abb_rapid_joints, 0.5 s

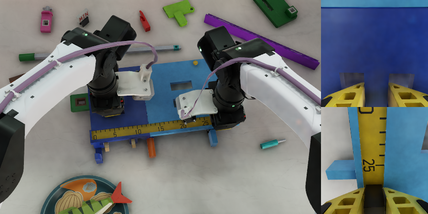R joints 23 111 83 -61 0 -74, 333 -167 57, 0 0 -100, 99 13 0, 17. L joints -31 125 100 -59 4 52, 377 69 41, 5 -10 -99, -99 -13 -4, 22. Camera 3 2 859, 40 -5 -91, -3 -100 4
T_ROB_R: MoveAbsJ [23.4,111.1,82.8,-61.4,0.3,-74.2], vmax, fine, tool0;
T_ROB_R: g_MoveTo 16.8;
T_ROB_L: MoveAbsJ [-30.8,125.0,100.2,-59.0,3.5,51.6], vmax, fine, tool0;
T_ROB_L: g_MoveTo 21.7;

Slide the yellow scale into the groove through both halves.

T_ROB_R: MoveAbsJ [22.7,110.3,84.9,-64.0,-1.3,-75.0], vmax, fine, tool0;
T_ROB_R: g_MoveTo 30.0;
T_ROB_L: MoveAbsJ [-30.3,123.3,105.7,-66.3,3.6,52.1], vmax, fine, tool0;
T_ROB_L: g_MoveTo 26.7;
